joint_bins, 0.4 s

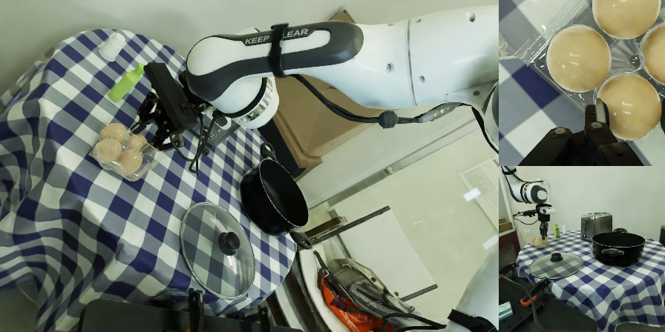R joints 25 31 -2 -121 15 150 65, 516 247 53, -7 12 -99, 81 58 2, 42. Camera 6 495 508, 63 -63 -45, -14 -67 73

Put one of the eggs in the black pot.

123 107 121 121 125 113 121 86
